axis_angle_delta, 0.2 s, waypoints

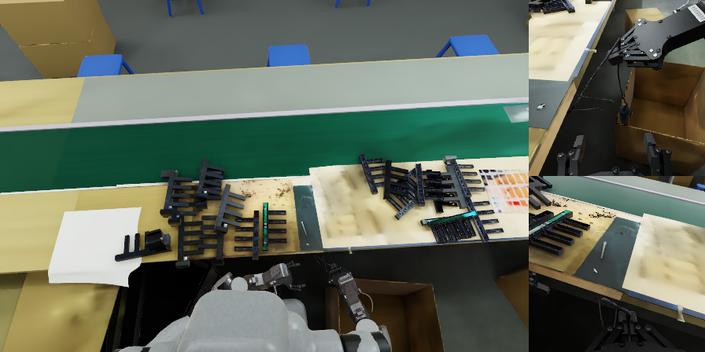R 272 -304 44, 90 21 -38, 28 -95 14, 2. L 252 -176 14, 15 -90 -40, -99 -16 0, 70. Camera 35 -49 1203, 48 -1 -87, -6 -100 -2

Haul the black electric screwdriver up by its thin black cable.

right position: 0.3 1.9 1.4; rotation: 0.15 -0.40 0.90 2.7; gripper: 0.0
left position: 0.3 -1.6 -0.5; rotation: 0.67 0.62 -0.41 0.2
